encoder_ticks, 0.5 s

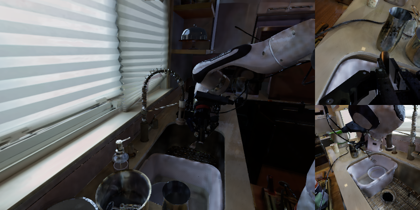R joints -29 -2 -3 -124 40 76 25, 388 -27 191, -19 85 -50, 93 31 18, 15. Camera 311 525 529, 42 -84 -34, -89 -45 1
1716,2023,2017,636,2504,2914,2335,15

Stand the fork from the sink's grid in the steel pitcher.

1757,1886,2049,542,2731,2880,2517,0
